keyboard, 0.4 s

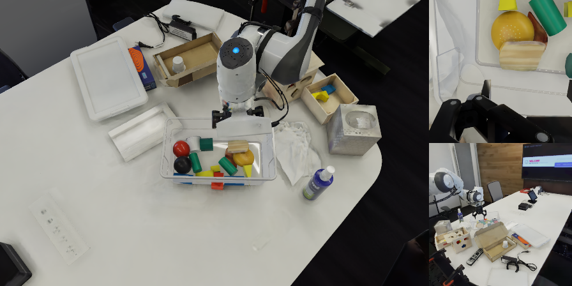R 73 827 466, 9 100 1, -99 9 -5, 86. Camera 941, 0 89 46, 100 0 0

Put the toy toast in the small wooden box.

> r1 w1
